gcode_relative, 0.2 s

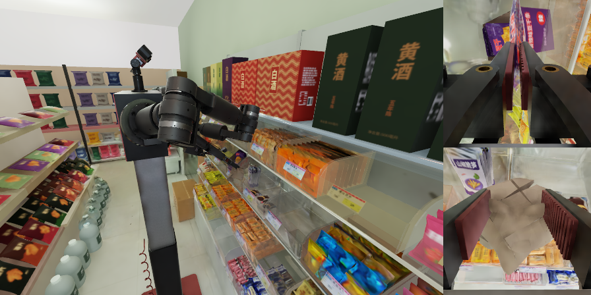R 392 -51 234, 76 -3 -65, 2 -100 8, 46. L 354 251 202, 88 12 -46, -45 -6 -89, 4. Camera -44 -915 700, 35 87 -34, 93 -38 0

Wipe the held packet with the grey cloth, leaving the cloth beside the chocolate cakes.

T1 G91 G1 X11.5 Y-36.7 Z1.9 A0.2 B-2.1 C-5.4 S41.8
T2 G91 G1 X0.0 Y0.0 Z0.0 A0.0 B0.0 C0.0 S0.0
